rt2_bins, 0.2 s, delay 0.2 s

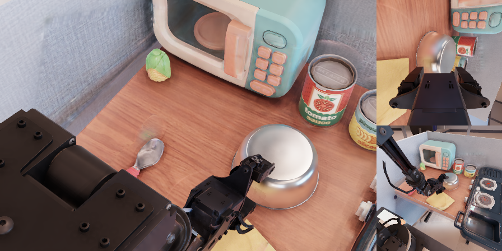R 305 -18 61, 86 -5 -50, 50 -4 86, 55. Camera 1 -125 613, 49 32 -81, 55 -84 0

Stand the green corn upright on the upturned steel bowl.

0 138 148 135 159 159 119 0
